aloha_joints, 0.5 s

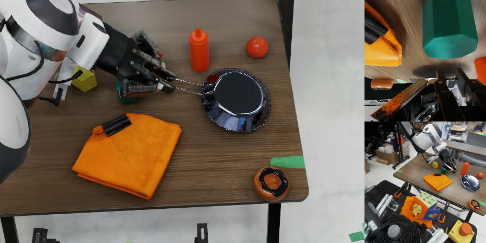R joints 36 60 -32 -89 -23 122 127, 638 -56 45, -9 -76 -64, 99 -12 1, 21. Camera 88 -87 930, 47 0 -88, 1 -100 0
[0.625, 1.041, -0.554, -1.557, -0.400, 2.129, 2.216, 0.24]

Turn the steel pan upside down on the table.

[0.622, 1.018, -0.542, -1.609, -0.356, 2.185, 2.202, 0.00]
